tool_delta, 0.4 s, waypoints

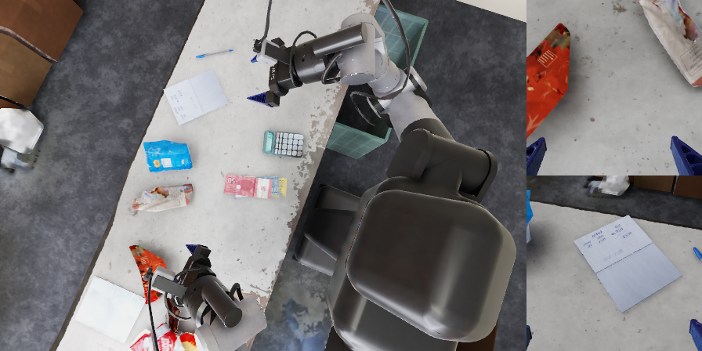R -30 688 332, -81 58 7, 9 0 100, 103. L -220 736 -151, -60 74 30, 44 0 90, 85. Camera 921, 0 99 11, 100 0 0

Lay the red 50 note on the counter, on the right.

L462644544512471483499
